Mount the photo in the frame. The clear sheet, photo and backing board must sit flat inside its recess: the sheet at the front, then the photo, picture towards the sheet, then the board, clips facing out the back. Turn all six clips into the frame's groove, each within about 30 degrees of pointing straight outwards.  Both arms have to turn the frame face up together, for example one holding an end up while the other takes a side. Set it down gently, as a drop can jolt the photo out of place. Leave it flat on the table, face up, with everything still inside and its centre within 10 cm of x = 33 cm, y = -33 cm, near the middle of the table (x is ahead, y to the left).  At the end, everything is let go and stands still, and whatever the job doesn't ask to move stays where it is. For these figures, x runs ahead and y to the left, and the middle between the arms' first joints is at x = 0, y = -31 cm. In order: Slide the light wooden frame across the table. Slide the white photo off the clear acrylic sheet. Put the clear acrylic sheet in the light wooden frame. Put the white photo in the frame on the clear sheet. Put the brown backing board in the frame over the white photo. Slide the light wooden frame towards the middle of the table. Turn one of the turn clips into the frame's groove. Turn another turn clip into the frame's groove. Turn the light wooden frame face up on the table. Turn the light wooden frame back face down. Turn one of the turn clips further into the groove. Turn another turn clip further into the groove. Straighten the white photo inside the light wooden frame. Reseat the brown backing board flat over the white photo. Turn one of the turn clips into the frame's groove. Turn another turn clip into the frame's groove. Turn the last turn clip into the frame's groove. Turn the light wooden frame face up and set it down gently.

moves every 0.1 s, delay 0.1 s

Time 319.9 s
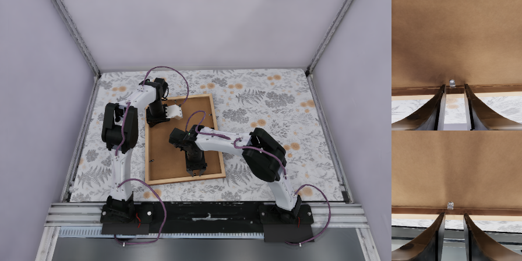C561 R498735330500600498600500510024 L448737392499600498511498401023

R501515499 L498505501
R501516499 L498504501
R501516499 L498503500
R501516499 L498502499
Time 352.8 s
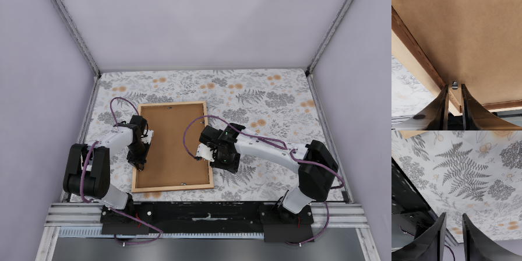C561 R532716327501600500526500597021 L438738339501600499598499480015

L498475499499497502500
L498467501500497502500
L498465523501497502500
L498466543501497502500
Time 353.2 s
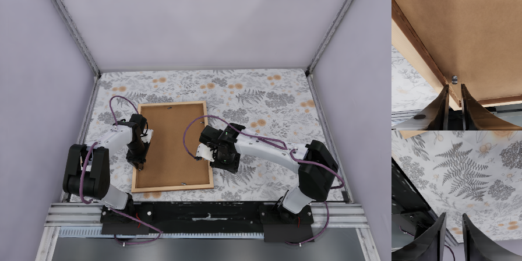C561 R532716327501600500526500597021 L438734340501600498598499480014

L495474560501496502500
L491485564499496502500
L487490561498496502500
L487490561498497502500
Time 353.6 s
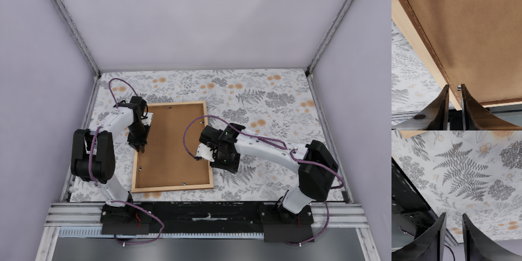C561 R532716327501600500526500597021 L438730361501600499599499484014

L488490561499497502500
L489491559500497502500
L490498546499498502500
L492503536
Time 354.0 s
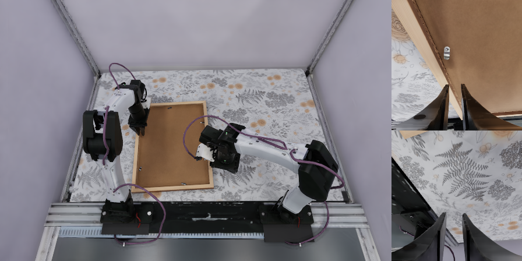C561 R532716327501600500526500597021 L436731382501600501599499487014

L493501518497500502500
L494496507
L494490500
L495486500
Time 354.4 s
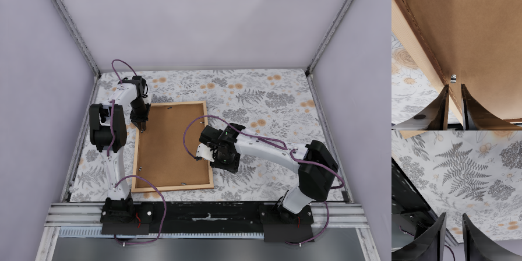C561 R532716327501600500526500597021 L436735385501600498599499487014

L495487501
L495487502
L495489502
L495492500
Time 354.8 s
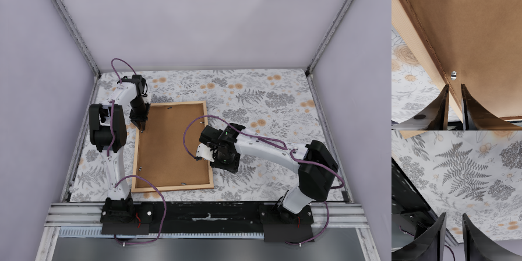C561 R532716327501600500526500597021 L435733386501600498599499487014

L496495499
L498496499
L499497501
L500497502
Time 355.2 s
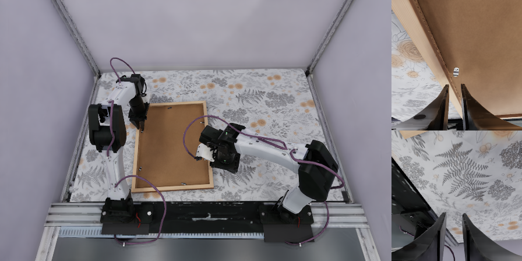C561 R532716327501600500526500597021 L434733385500600497599500487014

L500497502
L501497502
L501497502
L501497502
L501497502
L501497502
L501498502
hold
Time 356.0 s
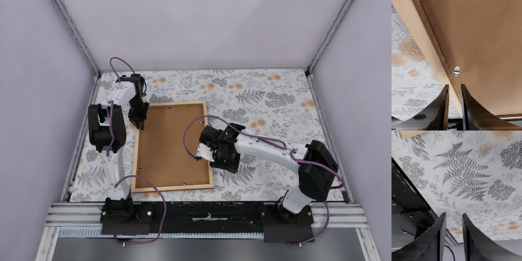C561 R532716327501600500526500597021 L434732386500600498599500487014

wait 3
L501507500
L501513499501499500500
L501517498
L500521496
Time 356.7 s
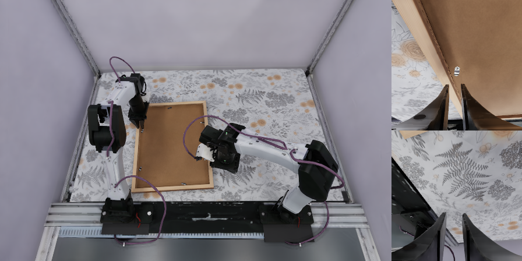C561 R532716327501600500526500597021 L434733386500600499599500487014

L500522496
L500522497
L500519496
L500517495
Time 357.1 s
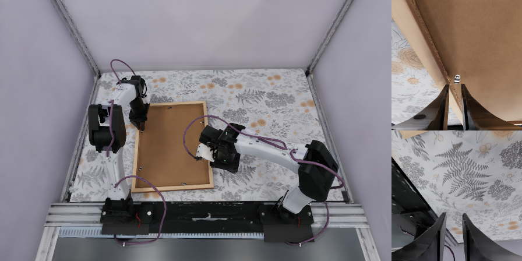C561 R532716327501600500526500597021 L435735387500600501599500487014

L500515494497499500500
L500515493497499500500
L500515493497499500500
L500514493497499500500
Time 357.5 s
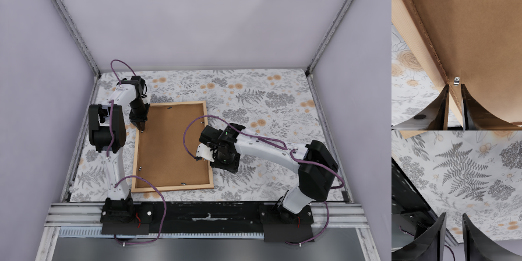C561 R532716327501600500526500597021 L435737387501600501599499487014

L499512494496499501500
L499508495497500501500
L499507495497500501500
L499507495497500501500
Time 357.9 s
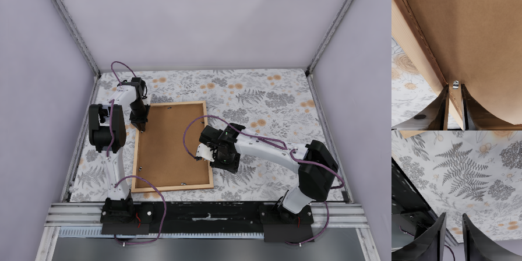C561 R532716327501600500526500597021 L435737386501600501599499487014

L499506496497500501500
L499505496497500501500
L499505497
L499504498
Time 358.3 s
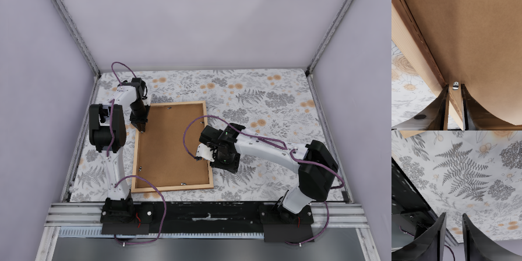C561 R532716327501600500526500597021 L435738386501600501599500488014

L499504498
L499504498
L499504498
L499503498
L499503498
L499504498
L499503498
L499503498
L499504498
L499503498
L499502499
L499503499498500500486
L499502499498500500486
L500503499498500500489
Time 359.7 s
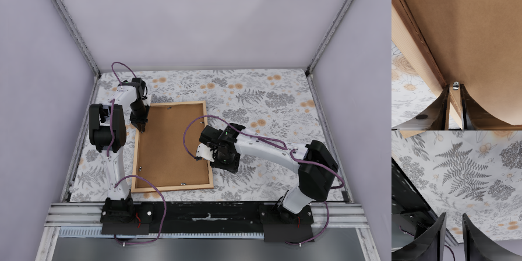C561 R532716327501600500526500597021 L435738386500600500599500488011

L500503499498500500489
L500502499499500500489
L500497499499499502490
L501492499499498503490
L501487499499495505490
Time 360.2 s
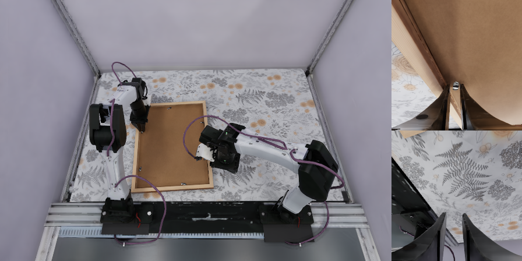C561 R532716327501600500526500597021 L435738386500600500599500488011

L500482499499493506490
L500479499500485507490
L500476499501477506490
L500474500502471506491
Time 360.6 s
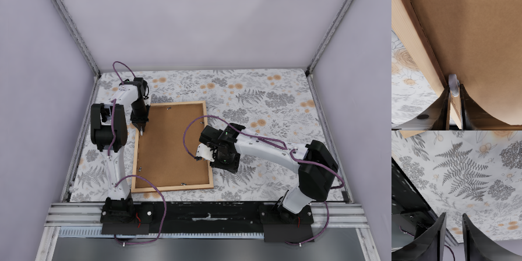C561 R532716327501600500526500597021 L434737385494600498600506497010

L501472501503468505491
L501471502505466505491
L502471502506464504492
L504471503508463504492
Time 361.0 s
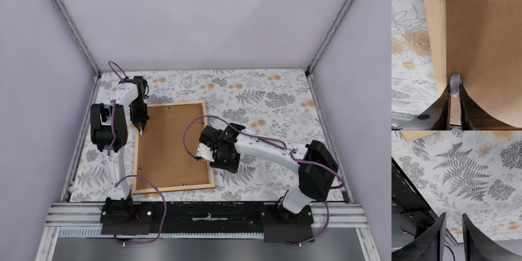C561 R532716327501600500526500597021 L434734383488599493596513525009

L505469506510462504492
L504466509512461505492
L503463510513461505492
L503463512514470504492
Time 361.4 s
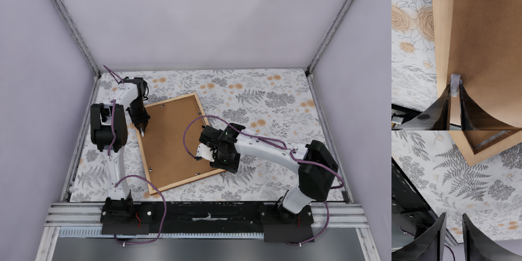C561 R532716327501600500526500597021 L434734381484598489584520551009

L502464514514479502492
L502466515513486501492
L502468514512491500492
L502469514512493500492
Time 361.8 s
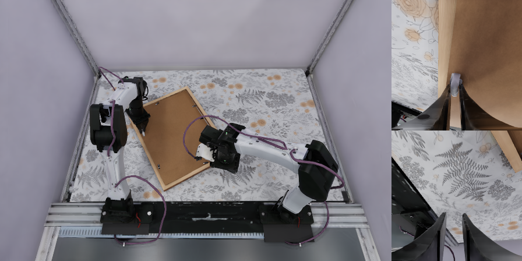C561 R532716327501600500526500597021 L434733381482598489577521560009

L502469514512494499492
L502471514511495499492
L501477512509496499492
L501488508506498499492
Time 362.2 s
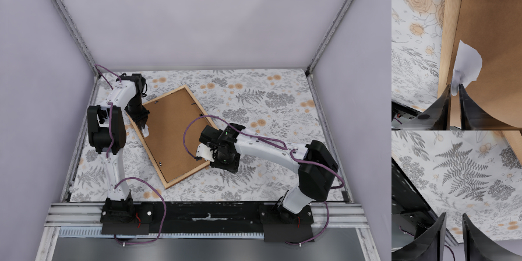C561 R532716327501600500526500597021 L435725384483598496574515565009

L500499503
L500506500
L500507499
L499506499
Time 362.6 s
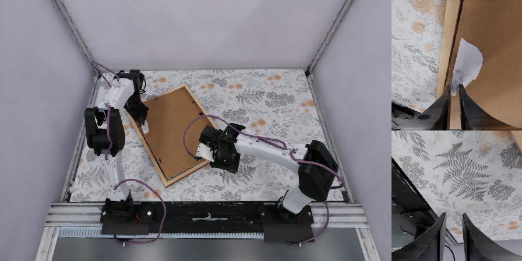C561 R532716327501600500526500597021 L435723384483599499574514566009

L500507499
L500506499
L500506499
L500505499
L500505499
L500504499
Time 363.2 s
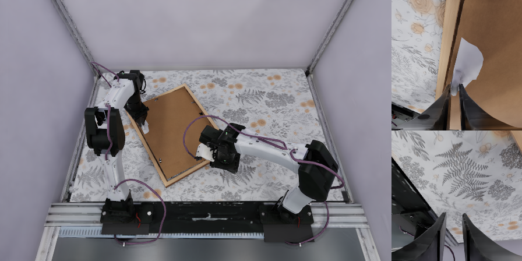C561 R532716327501600500526500597021 L435724384483599499574513566009

L500503499
L500503499
L500502498
L500502498
L500502498
L500502498
L500502498
L500501498
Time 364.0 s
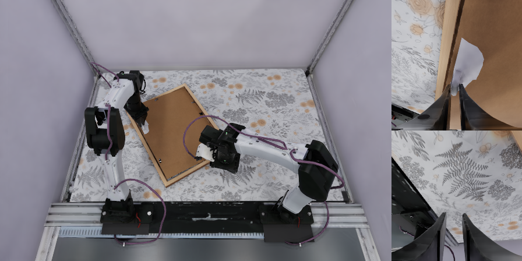C561 R532716327501600500526500597021 L435725385484599499574513566009

hold
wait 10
R483484506502499500500
R467468512504497501500
R447469521514489504500
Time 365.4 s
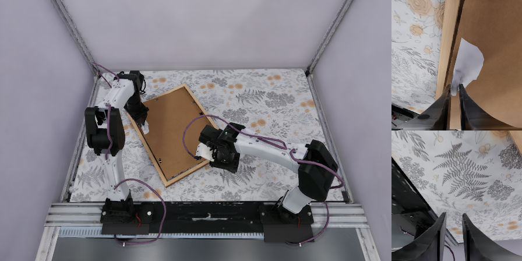C561 R528713330499600501525499597021 L435725385484599498574513566009

R439479523524481505500
R442495522531476503495
R438502529536473505495
R432501538540472508493
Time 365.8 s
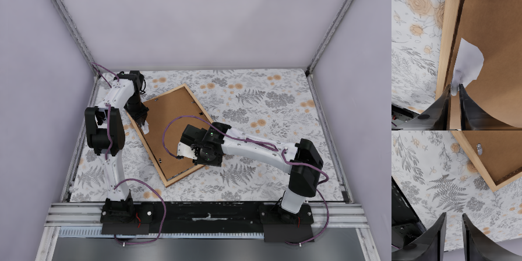C561 R508709335489596526502474597017 L435725385484599498574513566009

R430499541542472510500
R434500538540473510495
R435500536539474509500
R437497533536476510500
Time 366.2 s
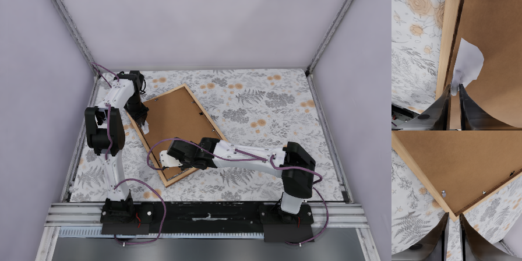C561 R493711343474584548483447583012 L435725385484599498574513566009

R437493531535477510500
R439490527534477511500
R440489525533478511500
R439491525532478511500
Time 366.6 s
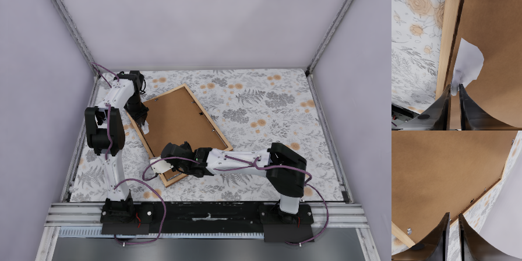C561 R476713352454564562470424557012 L435725385484599498574513566009

R435492525531479512500
R433503529525484510500
R432512533518488509500
R448502526512493508500
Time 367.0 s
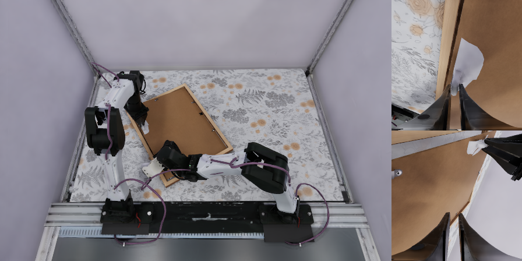C561 R461721358443552564463415537012 L435725385484599498574513566009

R466486518509496510500
R484475508506498509500
R488473505505499509500
R489477503504499508500
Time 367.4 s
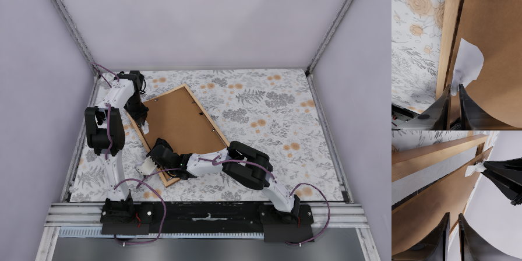C561 R456723362441548565464413533012 L435725385484599498574513566009

R490478503503499508500
R491480502503499507500
R494485501502499505500
R497490500501500503500
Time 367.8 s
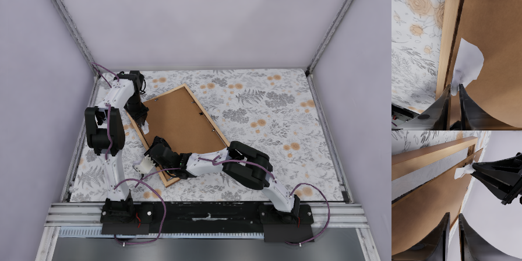C561 R453719363438543565468410530012 L435725384484599498574513566009

R499494500
R500495500
R501496500
R501497499
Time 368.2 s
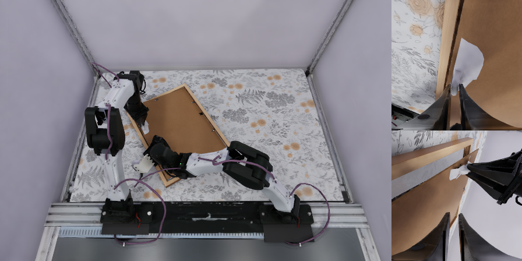C561 R453718363437542565469409529012 L435725384484599498574513566009

R501497500
R501497500
R501497499
R501498499
hold
R501502499
R501504499
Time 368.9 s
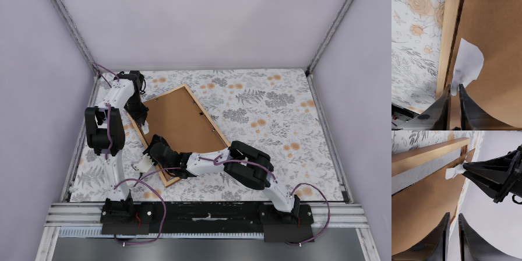C561 R453717363437541566470409529012 L435725384484599498574513566009

R501504499
R511504483499502501500
R521503467499503502500
R531503452499504504506
R533501445500505506506
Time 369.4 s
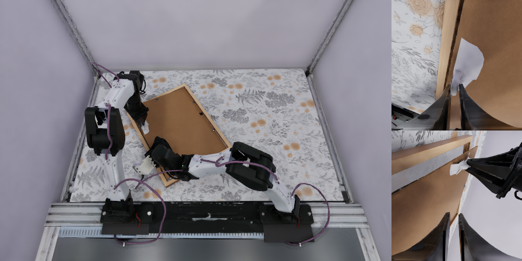C561 R457717356438543566470410531012 L435725384484599498574513566009

R532499447500506508511
R535499452500508508507
R537500454500509508512
R538501454500510508507
